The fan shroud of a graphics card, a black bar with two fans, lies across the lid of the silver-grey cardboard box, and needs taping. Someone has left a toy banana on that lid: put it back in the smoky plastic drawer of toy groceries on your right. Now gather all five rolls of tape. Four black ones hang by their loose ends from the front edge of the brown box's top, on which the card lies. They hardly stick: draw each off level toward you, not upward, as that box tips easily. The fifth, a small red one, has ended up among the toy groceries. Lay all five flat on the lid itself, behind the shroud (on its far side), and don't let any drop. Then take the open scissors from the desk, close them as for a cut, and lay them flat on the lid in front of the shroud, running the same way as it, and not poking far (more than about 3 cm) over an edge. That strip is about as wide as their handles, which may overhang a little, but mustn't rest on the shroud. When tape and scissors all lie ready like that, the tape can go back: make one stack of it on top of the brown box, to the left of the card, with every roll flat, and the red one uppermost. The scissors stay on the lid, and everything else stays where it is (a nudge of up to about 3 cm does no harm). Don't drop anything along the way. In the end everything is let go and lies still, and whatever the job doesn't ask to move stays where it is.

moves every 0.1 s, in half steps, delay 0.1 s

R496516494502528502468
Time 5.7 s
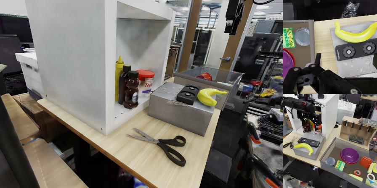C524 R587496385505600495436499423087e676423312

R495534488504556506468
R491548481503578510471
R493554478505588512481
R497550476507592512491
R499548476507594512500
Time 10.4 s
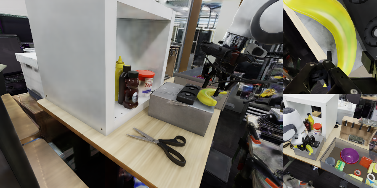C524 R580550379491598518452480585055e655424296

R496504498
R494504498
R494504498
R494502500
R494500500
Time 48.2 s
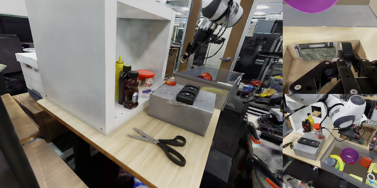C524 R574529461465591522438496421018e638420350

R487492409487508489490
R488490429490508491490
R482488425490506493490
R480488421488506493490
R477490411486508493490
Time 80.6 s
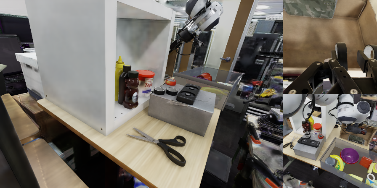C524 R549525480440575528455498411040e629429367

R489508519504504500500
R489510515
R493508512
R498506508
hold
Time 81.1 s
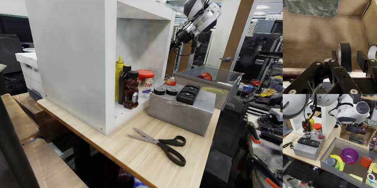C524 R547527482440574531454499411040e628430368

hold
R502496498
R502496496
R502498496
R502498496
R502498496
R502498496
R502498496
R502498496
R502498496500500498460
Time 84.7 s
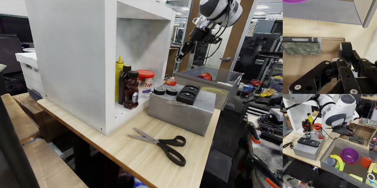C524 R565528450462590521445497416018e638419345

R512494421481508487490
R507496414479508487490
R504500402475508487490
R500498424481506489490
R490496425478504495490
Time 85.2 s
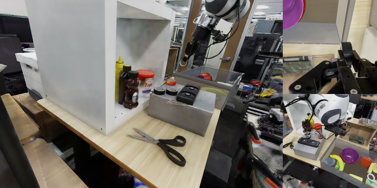C524 R567529435471595512441492419018e641417338

R480496421476504497490
R471498410472504498490
R472496430478504501490
R460496430478502507490
R450496427475502511490
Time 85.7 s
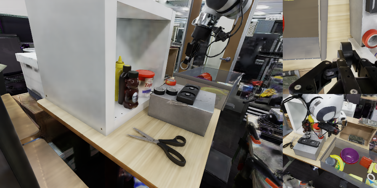C524 R564530422474597501440485421017e642417334

R440498419471502514490
R451496437477500511490
R447496437477498513490
R444496433475498515490
R434498422471498516490
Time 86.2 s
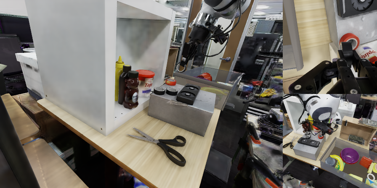C524 R556531410469594489440472425017e642417333

R445498441477496513490
R443500441477496513490
R437502436475496515490
R430502426471496518490
R443502445477496515490
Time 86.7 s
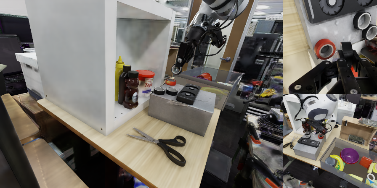C524 R548532398463590478443459429017e641417333

R441508445477496515490
R441512445475496515490
R445510451477496513490
R454524467483496509490
R463532484488498507490
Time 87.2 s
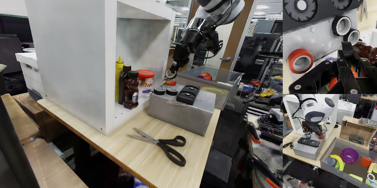C524 R541535387458585468446448434017e638418336

R466534494492498508490
R468534502494500508490
R467530508496500508490
R469524508498500506490
R469518508498500506490
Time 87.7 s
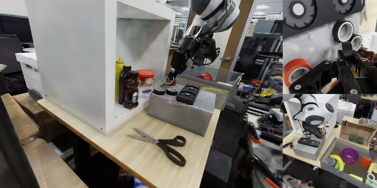C524 R540541385457583464447445435017e635419340

R467514508500500506490
R467512508500500506490
R467514508498500506490
R467516508498500508490
R467512510498502508490
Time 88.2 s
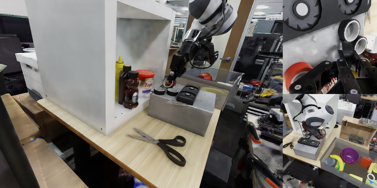C524 R539544385458583464448445435017e633419341

R467506510498502506490
R469502510498502506490
R469498508498500506490
R469498508498500506490
R469498508498500506490
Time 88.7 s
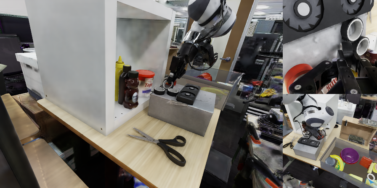C524 R539546385457583464448445435017e632420342

R473500509
R482500507
R490502505
R498500504
hold
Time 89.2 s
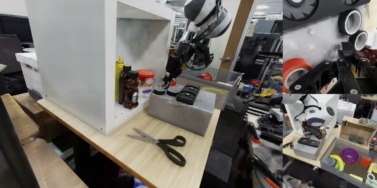C524 R535546386455581463449443436017e631420345

R504498500
R504498500
R504498500
R504498500
R504498498
R504498498
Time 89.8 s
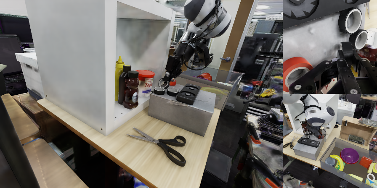C524 R535546387455581463449443436017e630420345

R502498496
R502498496
R504498498502500500540
R504498498502500500540
R504498498502500500540
R504498498500500500540
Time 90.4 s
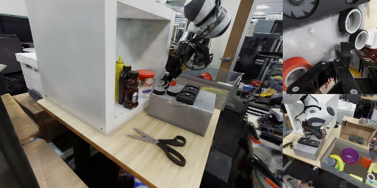C524 R535546386455581463449443436031e630420345

R504498498500500500539
R504500498500500500530
R504500498500500500521
R502500498500500500512
hold
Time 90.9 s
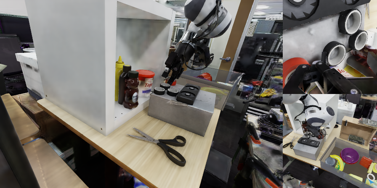C524 R535546386455581463449443436073e631420344

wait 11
R510472501
R520444501
R545424527508502494500
R571412548517504489500
R594428577527508483500
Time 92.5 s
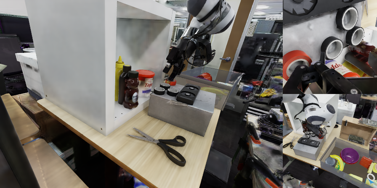C524 R537540389454582466449445434075e634419341

R605450594531510480500
R608470604535510478500
R604486612539512476500
R595490620541512476500
R587488623541512478500
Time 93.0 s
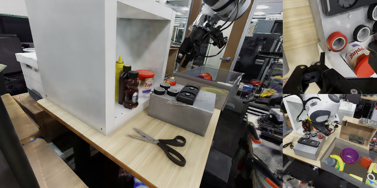C524 R554531409462592488441466427075e642417333

R563480632543510486500
R542474639544508494500
R504470638544504504500
R474468639541500510500
R442470635537494518500
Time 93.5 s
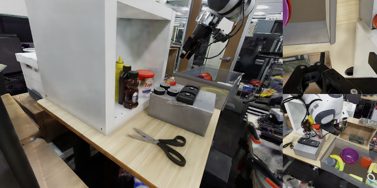C524 R563526433465592518436490424075e642417334

R420470634535492524500
R409472629531490526500
R403476625529488526500
R414482605523490519500
R427488590519492515500
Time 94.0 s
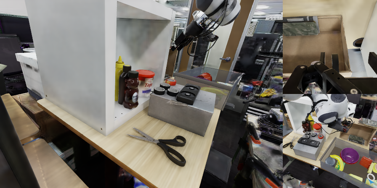C524 R552519454451579536439498421075e637419343

R446496563512494509500
R460500540506496504500
R471502524
R477502515
R481504513
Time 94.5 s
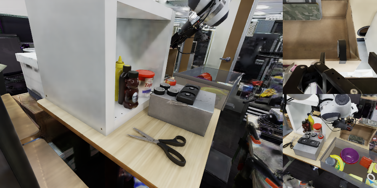C524 R546517462446575539441500419075e632421350

R481504511
R483506509
R488506507
R494504506
hold
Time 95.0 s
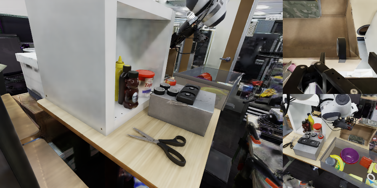C524 R544518463446574539442500419075e631422352

hold
R504496498
R504498498
R504498498
R504498498
R504498498
R504498498
R504498498
R504498498
R492512506500500500464
R481522513500500500464
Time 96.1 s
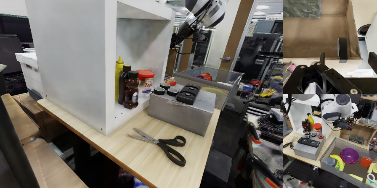C524 R544518464446574539441500419074e631422353

R473530519500500500468
R469532520500502500478
R467534522500502502487
R469530520
R471526518
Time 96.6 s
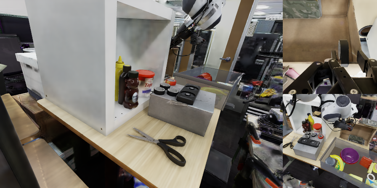C524 R541522465446575539441500419040e629424356

R473524519
R475520515
R475520515
R475520515
R477516513
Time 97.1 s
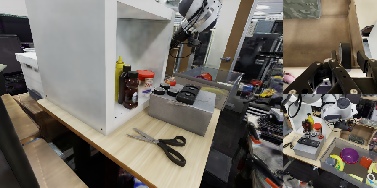C524 R539525467446574539441500419040e627426359

R481514511
R484510507
R486508505
R486506505
R488506505
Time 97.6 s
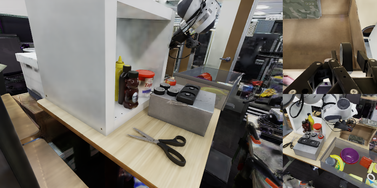C524 R538526468446574539441500419040e626427360

R490506505
R494506504
R496504504
hold
hold
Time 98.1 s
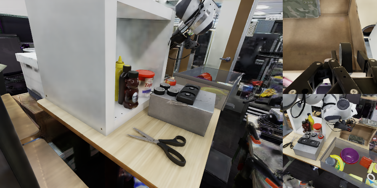C524 R536527469446574540441500419040e625427361

hold
R504498498
R504498498
R504498498
R504498498
R502498498
R502498496
R502498496
R502498496
R502498496500498500460
R502498496500498500460
R502498496500500500463
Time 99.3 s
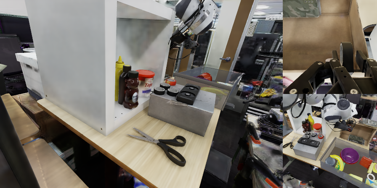C524 R536527469446574540441500419032e625428362

R502498496500500500473
R500500496500500500482
R500500496500500500482
R502500496500500500482
R502500496
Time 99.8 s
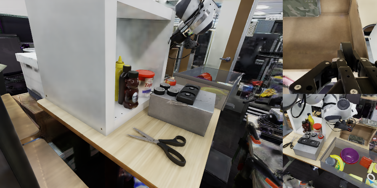C524 R536526469445574540441500419018e625427361

R502502498
R502502498
hold
R525500481
R548498465498500498490
R571496450
R560494457
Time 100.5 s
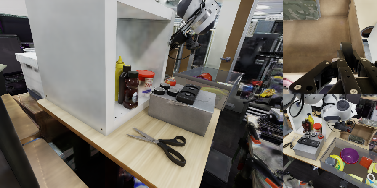C524 R540527467446574539441500419018e626426360

R559494443492498492490
R556496433487496485490
R554500425481494481490
R561502417475496477490
R565502412471496474490
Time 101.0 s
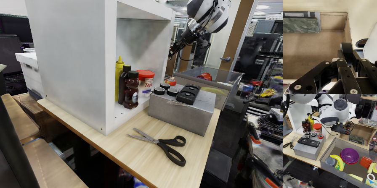C524 R550527457450579535443501418018e632422351

R561500419473498474490
R561500417473498474490
R561500415472498472490
R558500423473500474490
R551500421471500476490
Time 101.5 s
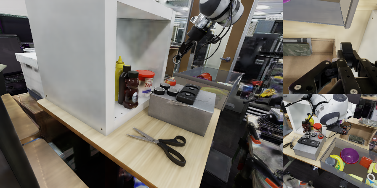C524 R560528442462591519447496416018e639418341

R543502416469498478490
R535502416469498480490
R519504415469498486490
R505504412468500492490
R493504411466500496490
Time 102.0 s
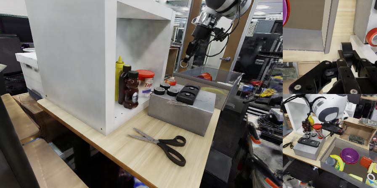C524 R565529426472596501449485415018e642417335

R475504408464500500490
R465504408464500504490
R459502414466500506490
R457504415465500508490
R455506415465498510490
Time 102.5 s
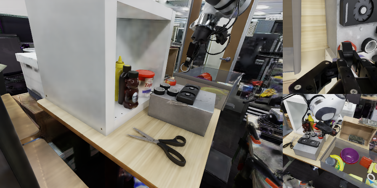C524 R561531408470593480451467419018e642417334

R457508417465498510490
R454516419463498508490
R456522425465498508490
R465522446474498505490
R474534470482498503490
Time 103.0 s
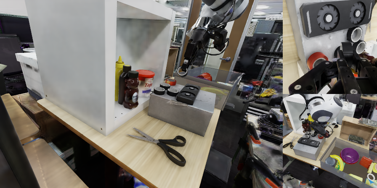C524 R553533392464585462455448427018e641417336

R483540487488498499490
R486542497492500500490
R486542503494500500490
R486540507
R485534511
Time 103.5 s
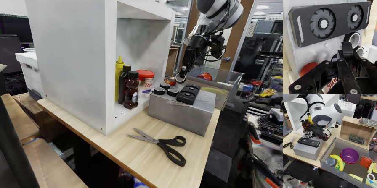C524 R552539388463582456457443430018e638418340

R485530511
R485526513
R485524513
R485524513
R485524511
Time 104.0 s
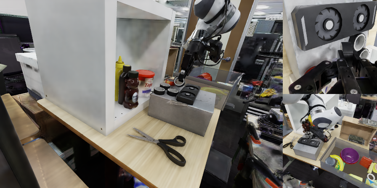C524 R551543388463581455457442431018e636419343

R487520511
R487516511
R487512511
R487508511
R487508511
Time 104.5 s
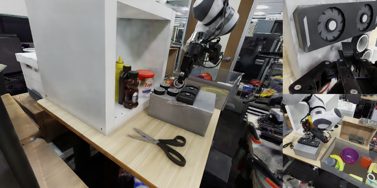C524 R551545388463581455457442431018e635419344

R487508511
R487506509
R489504509
R494502508
R498500508
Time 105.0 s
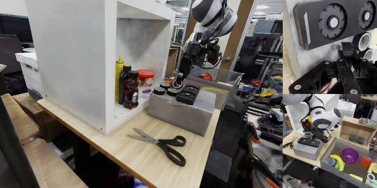C524 R550546389463582456457443430018e634420345

R500498504
hold
hold
R502498498
R504498498
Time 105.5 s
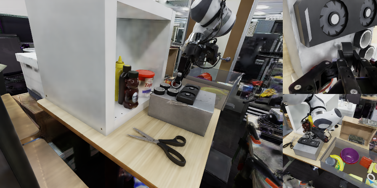C524 R549546390463582456456443431018e633420346

R504498498
R504498498
R504498498
R504498496
R504498496
R504498496500500498540
R504498496500500498540
R504498496500498498540
R504498498500498500540
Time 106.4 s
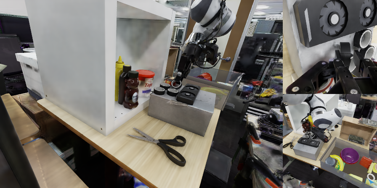C524 R549546390463582456456443431031e633420346

R502498498500498500539
R502498498500500500529
R502498498500500500521
R502498498500500500512
hold
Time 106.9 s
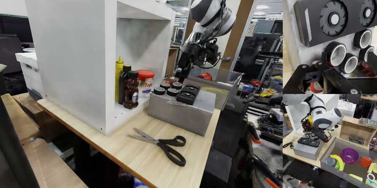C524 R549546390463582456456443431073e633420346

hold
hold
hold
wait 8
R506472496
R513444491
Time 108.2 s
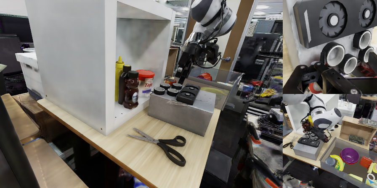C524 R550545390463582456456443431075e634420344

R504434456508496494500
R496434424517494489500
R480464387525492483500
R468494362531488482500
R460520358537488480500
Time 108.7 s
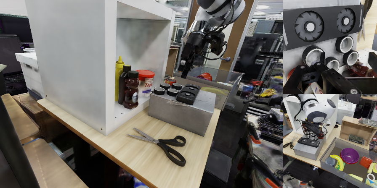C524 R548536379470586459455449426075e639417334

R460532364539488480500
R457536371539490480500
R455534377537490482500
R451532379537490484500
R447530377535488484500
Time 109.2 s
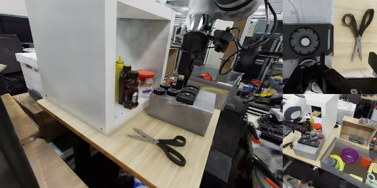C524 R542541352487597478456475414075e642417322

R445530381531488486500
R439528382527490487500
R438522400519492491500
R439520416510494495500
R449514445
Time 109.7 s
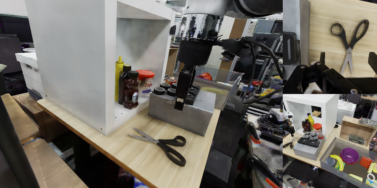C524 R537546332499600501460500408075e638418320

R460510466
R467504480494498502500
R471502484494498502500
R473500484496498502500
R473498484496496502500
